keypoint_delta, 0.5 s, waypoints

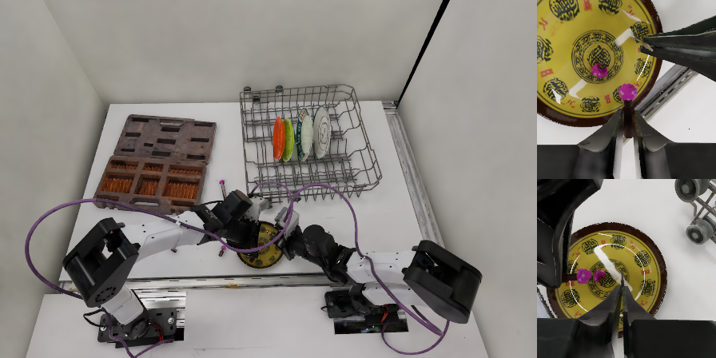R 32 919 364, -76 38 52, 57 0 82, 2. L -24 921 324, 55 83 9, 76 -46 -45, 11. Camera 984, 2 85 53, 100 -2 0

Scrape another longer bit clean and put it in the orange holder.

R494505469488503470478504466 L500500500492505506509495496
